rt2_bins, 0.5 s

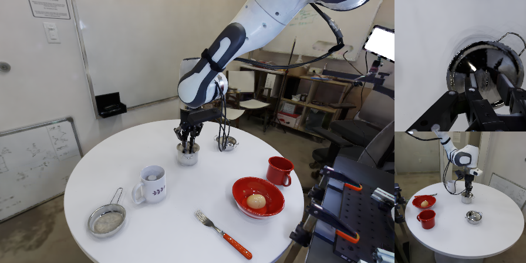R 683 3 84, 0 0 -100, 22 98 0, 31. Camera 231 523 510, 55 -70 -47, -77 -64 6

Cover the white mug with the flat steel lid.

0 128 128 128 129 127 128 255
